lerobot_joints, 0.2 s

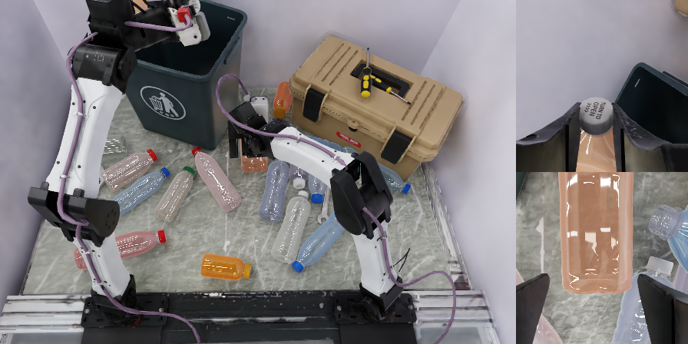R joints 41 121 98 -34 24 29, 421 -10 99, 65 3 -76, 6 -100 1, 87. L joints -13 106 131 -29 37 64, 490 119 501, 64 -76 -5, -40 -28 -87, 29. Camera -175 14 957, 52 -3 -85, -2 -100 3
{"right_j1.pos": 40.6, "right_j2.pos": 120.7, "right_j3.pos": 98.2, "right_j4.pos": -33.5, "right_j5.pos": 23.8, "right_j6.pos": 29.5, "right_grip.pos": 99, "left_j1.pos": -12.8, "left_j2.pos": 106.3, "left_j3.pos": 130.9, "left_j4.pos": -28.9, "left_j5.pos": 36.9, "left_j6.pos": 63.6, "left_grip.pos": 33}

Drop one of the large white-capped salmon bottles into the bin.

{"right_j1.pos": 40.6, "right_j2.pos": 120.7, "right_j3.pos": 98.2, "right_j4.pos": -33.5, "right_j5.pos": 23.8, "right_j6.pos": 29.5, "right_grip.pos": 100, "left_j1.pos": -11.5, "left_j2.pos": 109.3, "left_j3.pos": 134.8, "left_j4.pos": -23.0, "left_j5.pos": 40.8, "left_j6.pos": 58.8, "left_grip.pos": 0}
